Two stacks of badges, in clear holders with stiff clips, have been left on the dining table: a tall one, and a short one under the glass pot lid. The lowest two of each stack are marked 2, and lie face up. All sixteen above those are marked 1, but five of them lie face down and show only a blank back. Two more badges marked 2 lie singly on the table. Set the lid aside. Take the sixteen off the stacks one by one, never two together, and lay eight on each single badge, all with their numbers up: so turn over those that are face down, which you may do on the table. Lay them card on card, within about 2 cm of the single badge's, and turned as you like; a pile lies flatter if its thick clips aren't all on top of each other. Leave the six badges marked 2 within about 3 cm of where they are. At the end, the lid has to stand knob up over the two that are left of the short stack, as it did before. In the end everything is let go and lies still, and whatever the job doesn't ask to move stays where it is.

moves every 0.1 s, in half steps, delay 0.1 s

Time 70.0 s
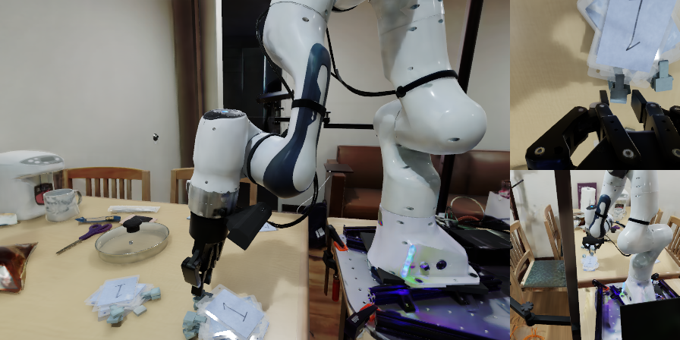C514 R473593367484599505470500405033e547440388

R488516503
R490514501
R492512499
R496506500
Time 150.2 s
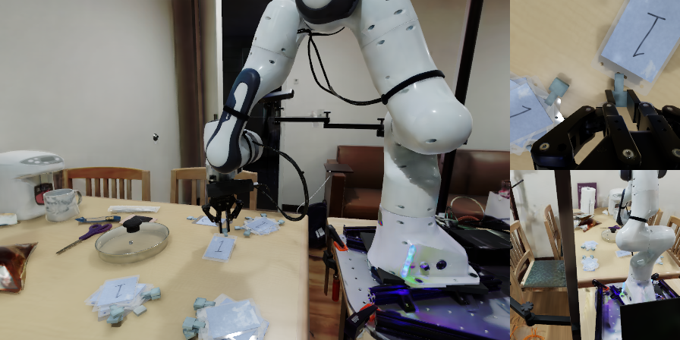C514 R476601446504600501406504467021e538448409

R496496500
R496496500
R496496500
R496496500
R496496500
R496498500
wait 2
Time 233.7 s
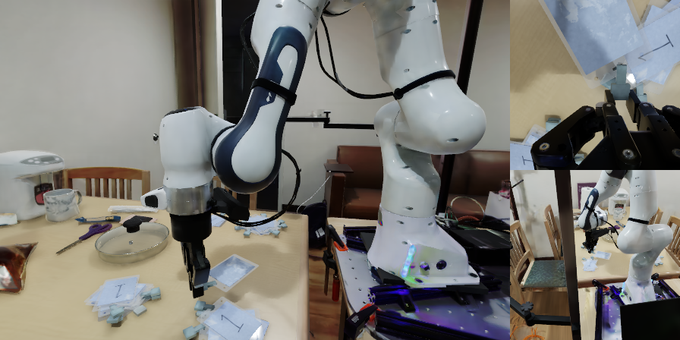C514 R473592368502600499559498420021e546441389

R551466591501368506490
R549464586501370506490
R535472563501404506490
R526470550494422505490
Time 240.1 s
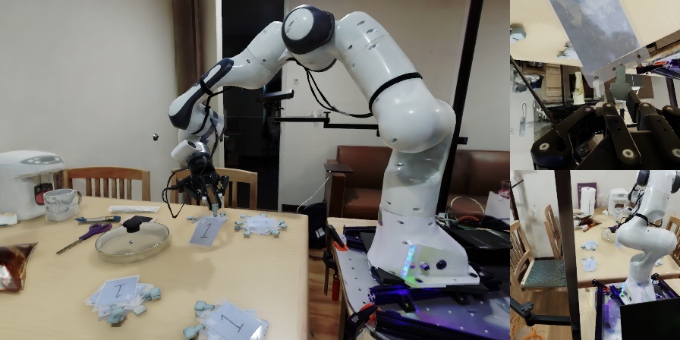C514 R474568415538550422592492539021e536462434

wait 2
R505496488490504495490
R512496479481508490490
R521492462461514481490
R529490444444520473490
R531490438432526468490
R531490438427528466490
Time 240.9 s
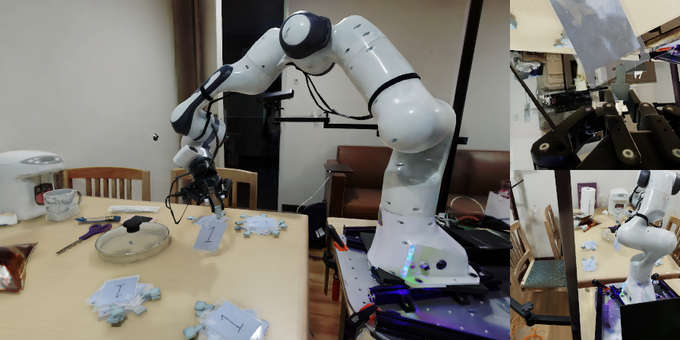C514 R478568409537533413593489535021e535467437

R522494456434524470490
R512496473442520475490
R498502500459512485490
R484506523473506492490
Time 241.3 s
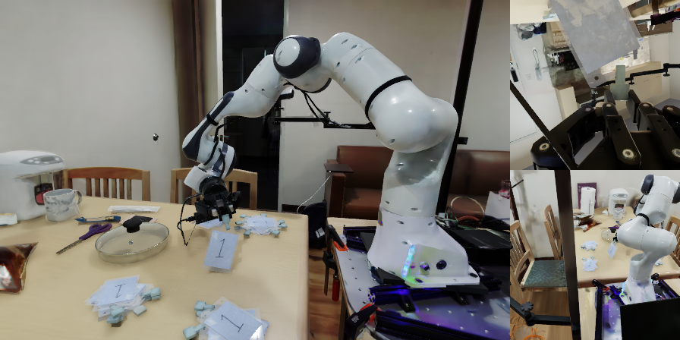C514 R483570404531505405594484530021e534477444

R475510538482502498490
R472516542488500501490
R474518546490498501490
R478522548492496503490
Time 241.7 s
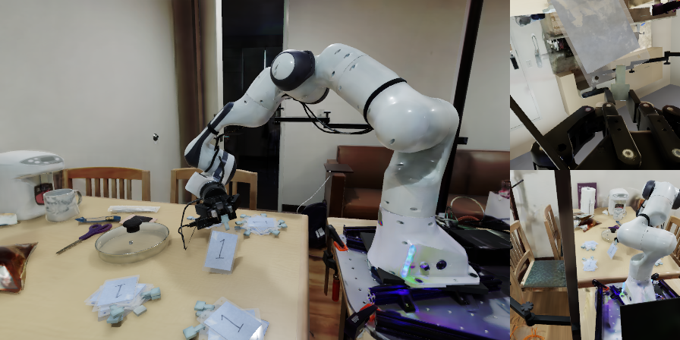C514 R480571408531499405594484530021e533485447

R482526551494494503490
R484528553496494504490
R486530551500494504490
R486532549505494506490
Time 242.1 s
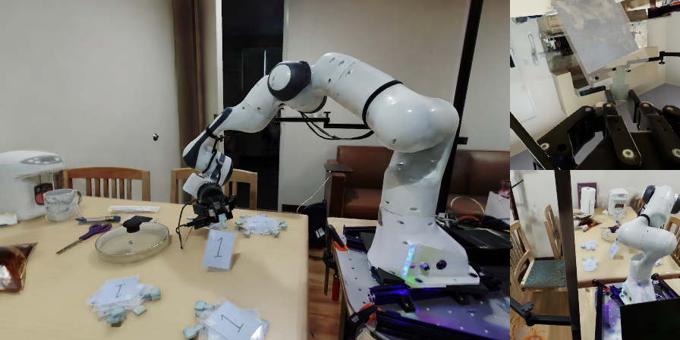C514 R478573414533499406593485533021e531491448

R486536547513494511490
R486538543521492514490
R487540541533490519490
R487546539542490524490
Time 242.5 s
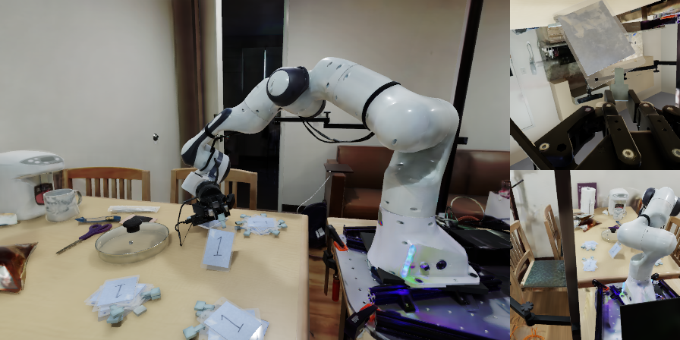C514 R477576420536508407593486535021e531492448

R489546535552488528490
R491544533559488533490
R496538526561488533490
R502534520563488533490e528366448
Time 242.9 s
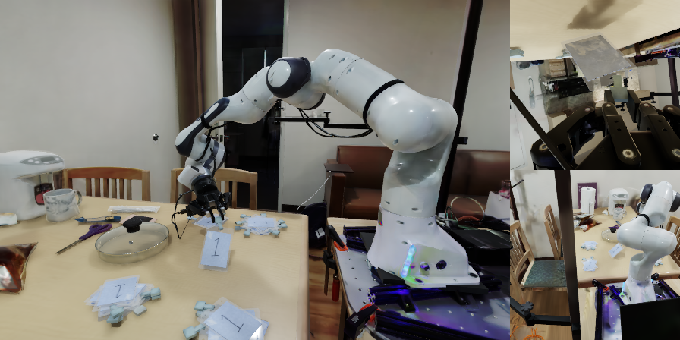C514 R473582426538536415592487536022e531484444

R511530517563488533490e539364443
R517528513561488533490
R521526510559488533490
R524524506560488531490
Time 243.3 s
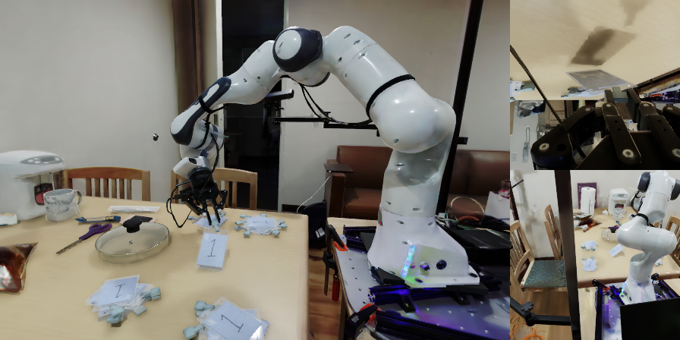C514 R470586430534566433592489537021e534468436

R524526506560488531490
R524528506562490531490
R525532508562492529490
R527536510562494529490
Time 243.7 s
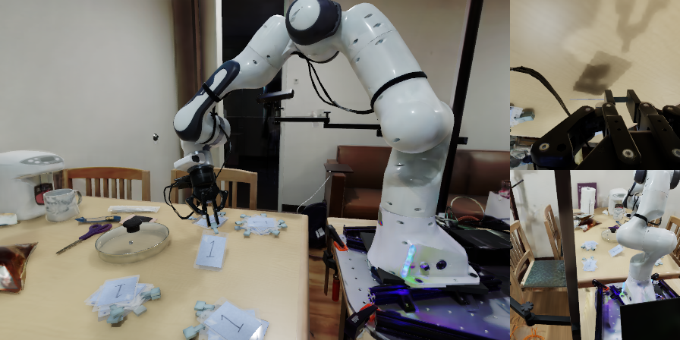C514 R469590432524588459592493539021e538455426

R527538510558494527490
R527538510556496527490
R527540508544498522490
R526540506537498519490
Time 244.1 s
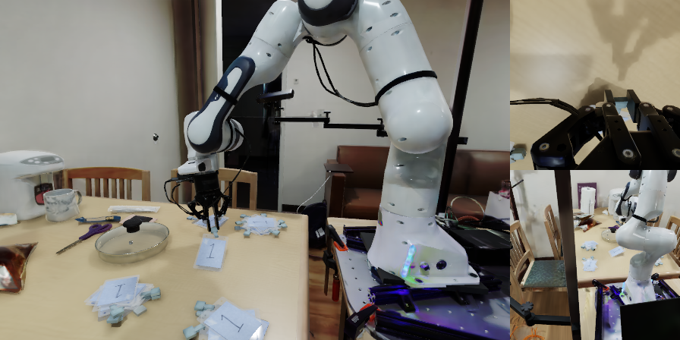C514 R469596435511599488591495541021e541449418

R526538506527500514490
R523538508523500512490
R522528504513502507490
R520520500508502503490
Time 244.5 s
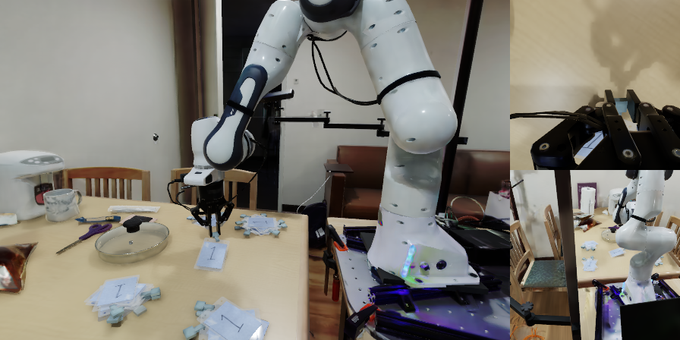C514 R469600437503600501591497542021e540448415

R518514498
R518512496
R518510496
R518510496
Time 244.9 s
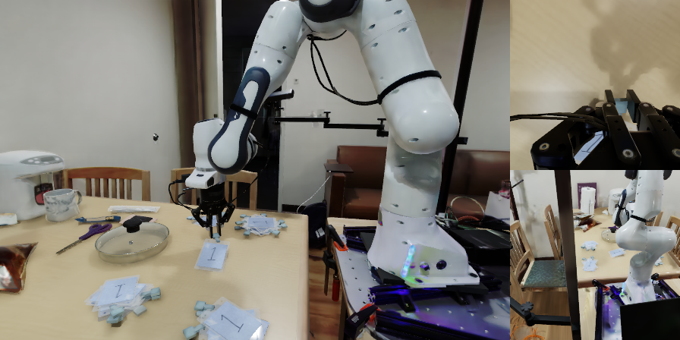C514 R469601437502600502591497541021e540448414

R516510495
R512508495
R506504499
hold
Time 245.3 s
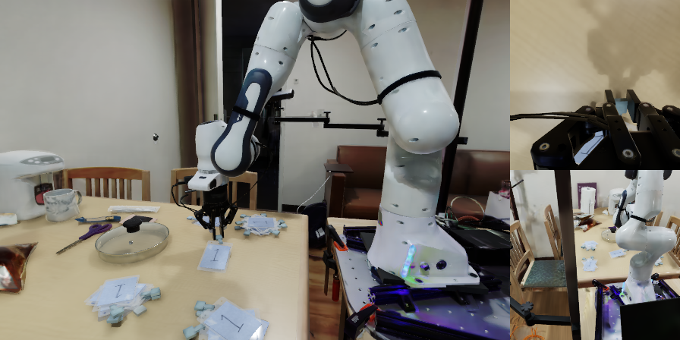C514 R472602436503600502591496541021e540448414

hold
R496498502
R496498502
R496498502
R496498502
R496498502
R496498502
R496498502
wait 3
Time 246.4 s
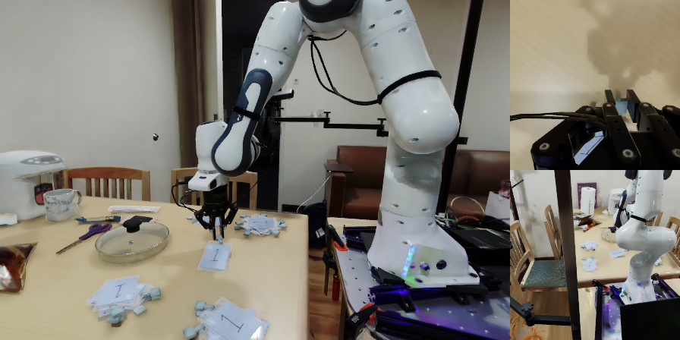C514 R472602437503600502591496540021e540448414

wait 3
R502482498
R502464498
R502434500500506500490
R504408500500512500490
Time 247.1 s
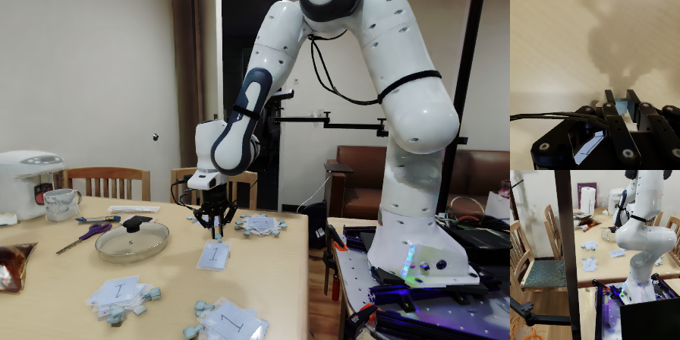C514 R470600437502600503591497540021e542446413

R508412505498538502490
R511428507498562504490
R515452511497588508490
R519470518497606508490
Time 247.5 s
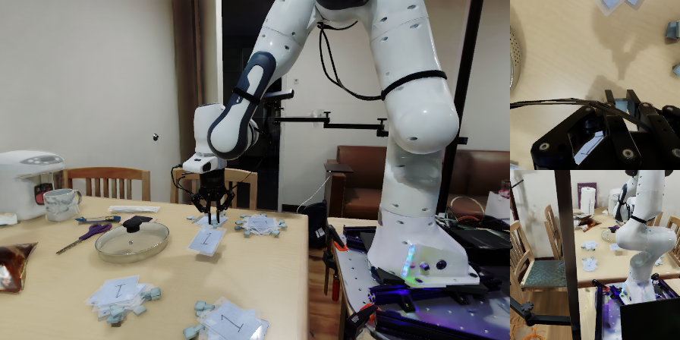C514 R468588440499600504599500517021e547442411

R518480522499618510490
R510480523499624512490
R504484522501628516490
R502486522500628518490
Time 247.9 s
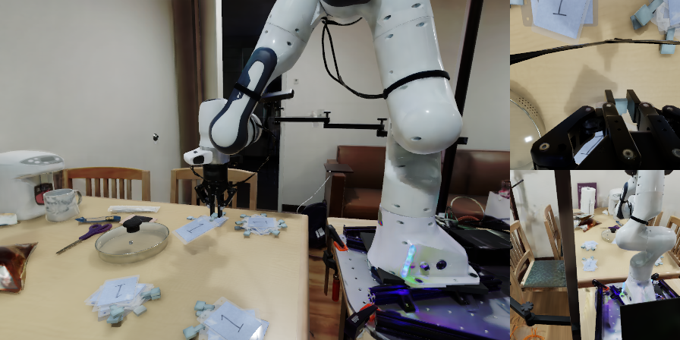C514 R469586446497600506591505458021e548441409

R502492522498630520490
R502498524496630520490
R502506526494630522490
R502514528494628522490
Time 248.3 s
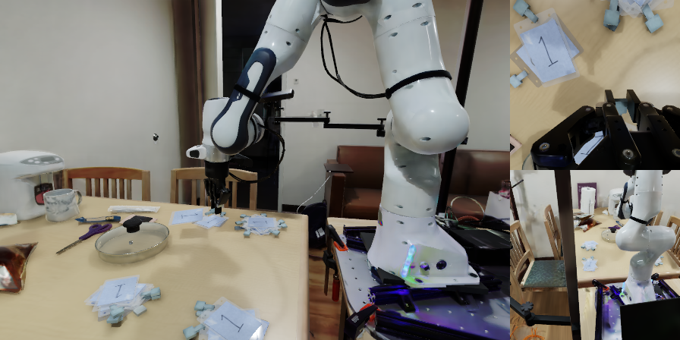C514 R469585450493599509545511412021e547441407

R499524530492628523490
R497534532492628523490
R497538532492622523490
R497540532494618522490e460526497
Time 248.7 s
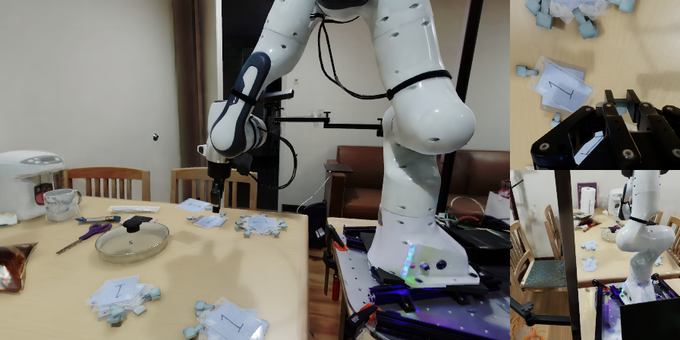C514 R468587455488599512482509402021e544443406

R498536528494602520490
R498532526495588518490
R498536522497566514490
R497540518497552510490
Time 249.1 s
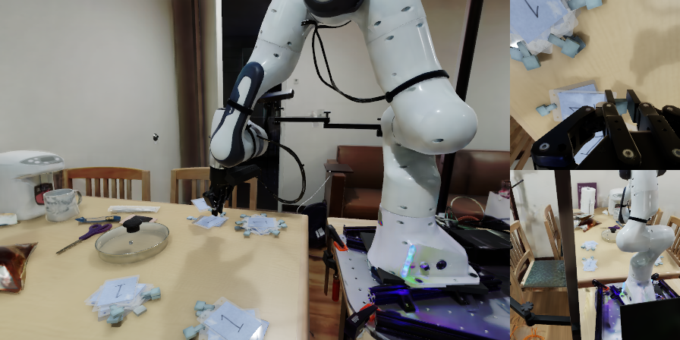C514 R468592459486598515439503421021e540446406

R497546512499534506490
R495552510500520504490
R496554506500512502490
R496556504500506502490
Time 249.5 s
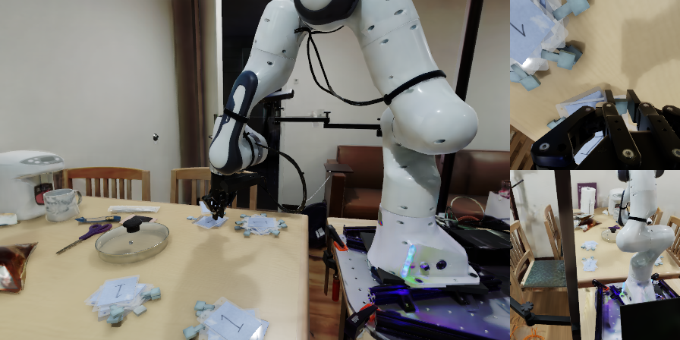C514 R468598460486598517429502429021e535449406

R496548504
R496542506
R496532506
R496526506
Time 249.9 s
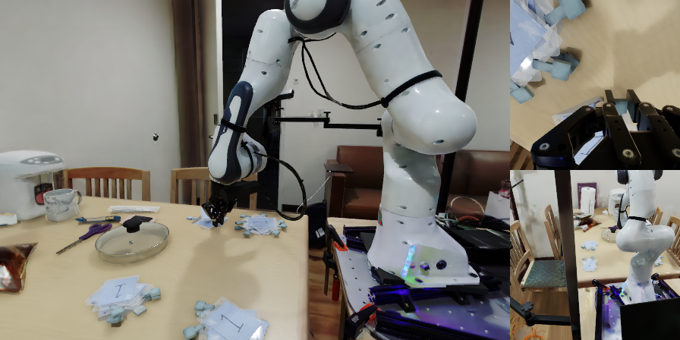C514 R468603460486597517429502430021e532452407

R498518504
R498514504
R498512504
R498510502
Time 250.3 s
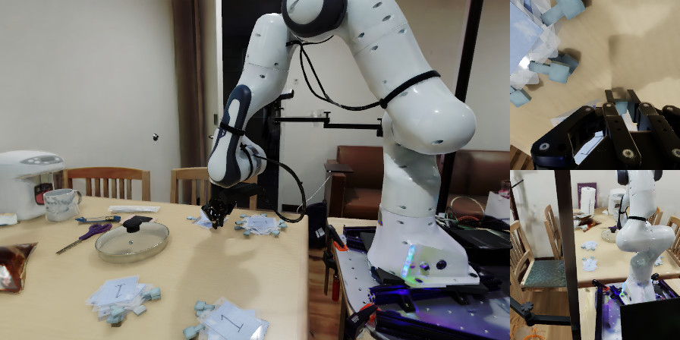C514 R468604460486597517428502430021e531453408

R500510502
R500510502
R500508502
R500506504
R500502502
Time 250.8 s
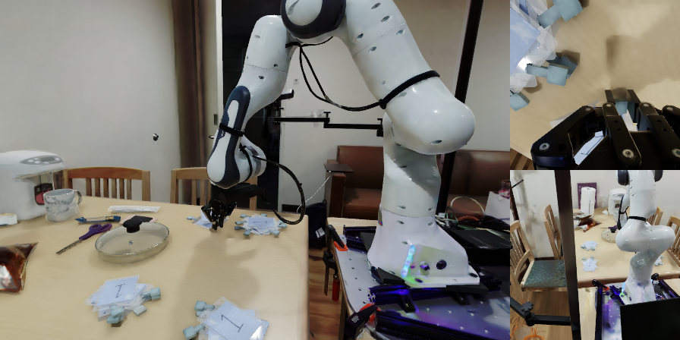C514 R468605460485597517428501431021e531454409

hold
hold
hold
hold
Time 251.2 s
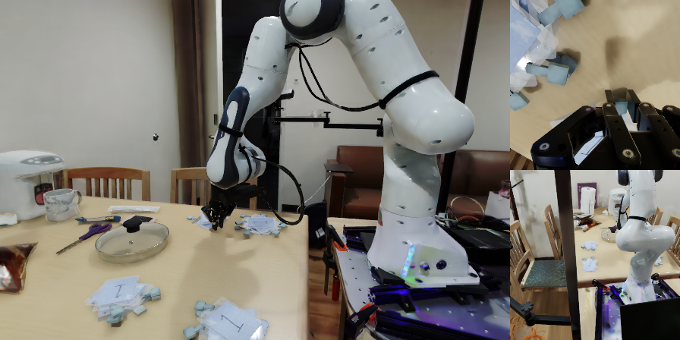C514 R468605461485597517428501431021e531454409

hold
R502498500500500500540
R502498500500500500540
R502482498500500500540
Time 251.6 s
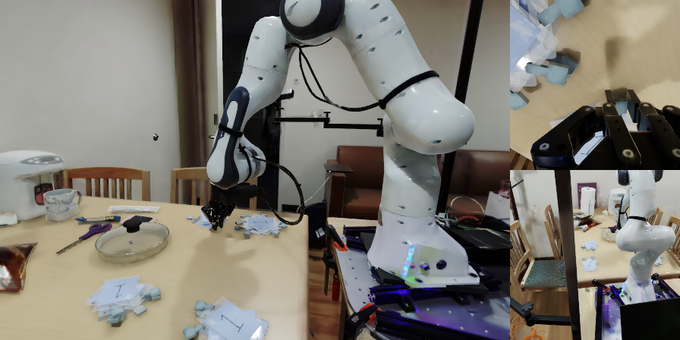C514 R467605461485597517428501430035e531454409

R502466498500500500540
R505452468498498498540
R509442439496494496540
R520448385495488490531
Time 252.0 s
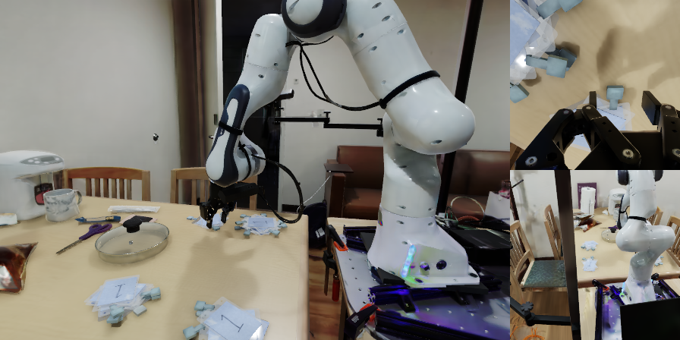C514 R466601460484597518429501430066e533452406

R529456346491484487522
R537464322491484485513
R544468315491482483505
R547470319491482483500
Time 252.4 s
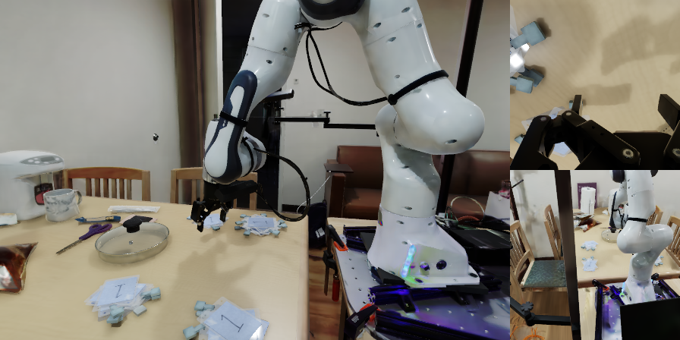C514 R466597437486598513437502423088e537447396

R547470323491482483500
R547468327491480483500
R546468329493480483500
R546468331493478485500
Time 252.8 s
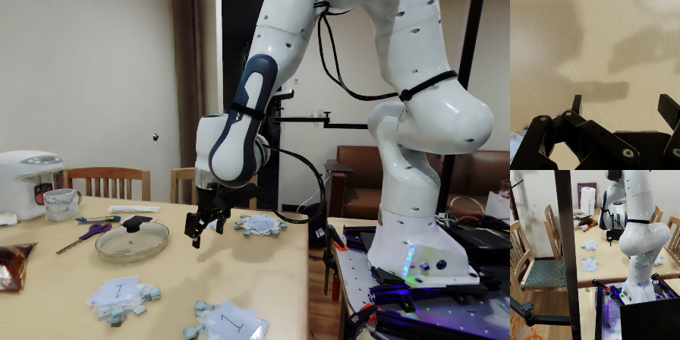C514 R468595410491599508447502415088e543443387

R544468333493478485500
R544470339493478485500
R541470343493478485500
R540474363495480486500
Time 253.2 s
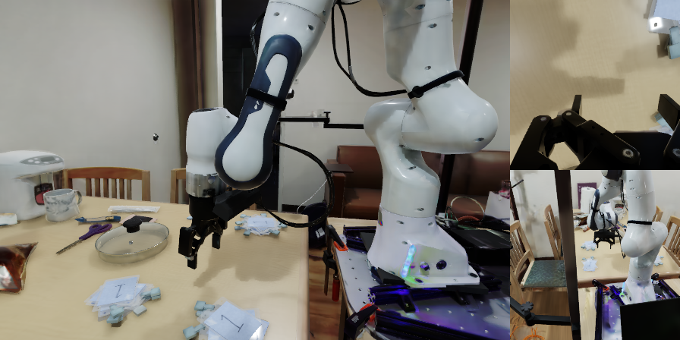C514 R471592384494600503459500409088e549440381

R534476382497484488500
R527478418499488488500
R521482444501492490500
R516486473503498492500
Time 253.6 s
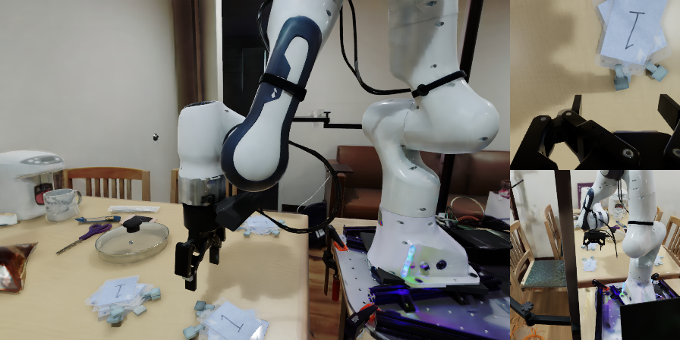C514 R474590368497600500467499405088e551439379

R513488491503500492500
R514490499502502494500
R514490501502502494500
R514490501502502494500
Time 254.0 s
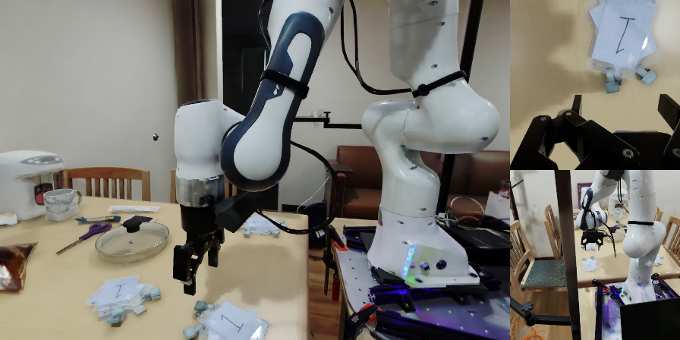C514 R474590366498600500468499405088e552439378

R514490501502502494500
R512490503502502494500
R508492503
R504494502
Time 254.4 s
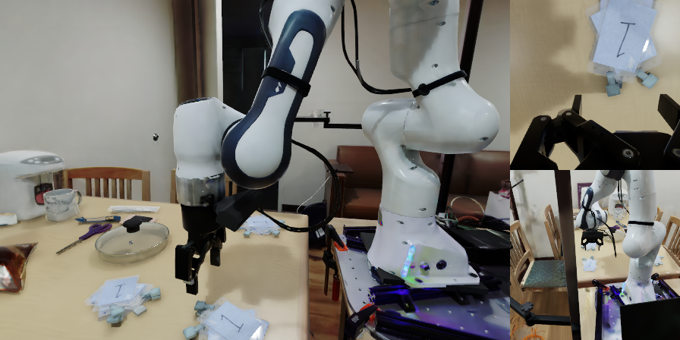C514 R476589366500600500468500405088e553438379

hold
hold
hold
hold
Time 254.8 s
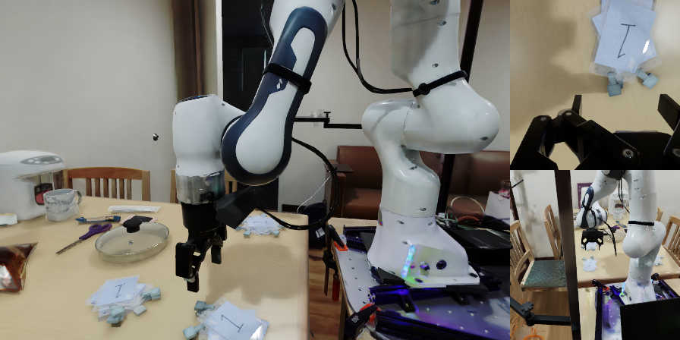C514 R476588367501600501467501406088e553438379

hold
hold
hold
hold
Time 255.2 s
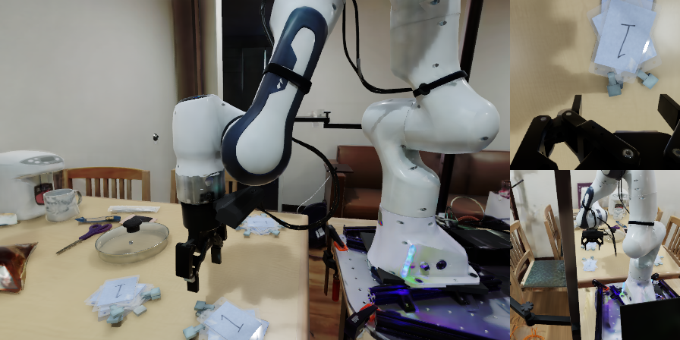C514 R476588366501600501468501405088e553438379

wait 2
R492520501502492502460
R486536503506482504460
R476558504507470509460
R466576503509460511460
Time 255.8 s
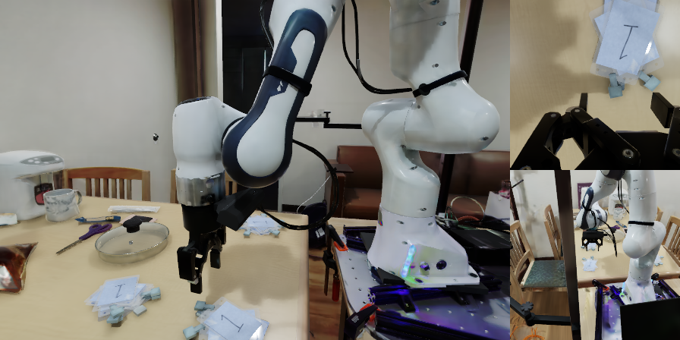C514 R476590367500600503472503404066e551439378

R466574501507466511467
R470568499505472508477
R474554500501482508486
R478542498499488506500
